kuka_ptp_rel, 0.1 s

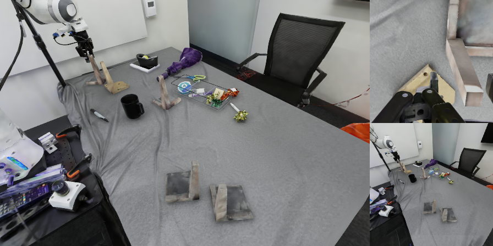R joints 42 28 8 -106 -5 136 91, 420 496 176, 1 4 -100, 65 76 3, 56. Camera 263 -713 611, 40 62 -68, 81 -59 -6

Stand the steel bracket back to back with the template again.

PTP_REL {A1 0.14, A2 -0.01, A3 -0.14, A4 -0.03, A5 0.08, A6 0.04, A7 -0.03}
GRIP(55.8)
